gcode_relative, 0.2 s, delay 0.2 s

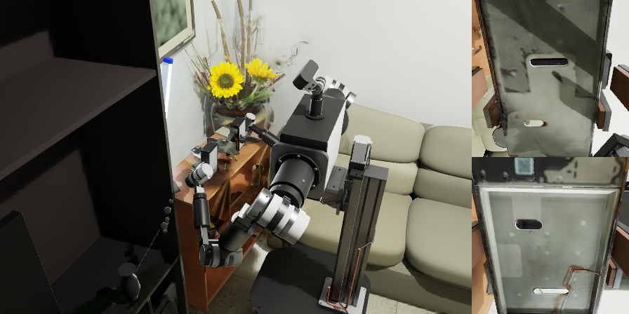R 417 -172 142, 0 100 -2, 1 2 100, 69. L 446 -150 144, 0 -100 -5, -1 -5 100, 74. Camera -254 1393 1252, 31 -77 -56, -93 -37 0

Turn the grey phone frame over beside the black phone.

T1 G91 G1 X10.5 Y0.4 Z-6.2 A-4.6 B1.0 C-1.0 S57.7
T2 G91 G1 X-3.7 Y6.9 Z1.4
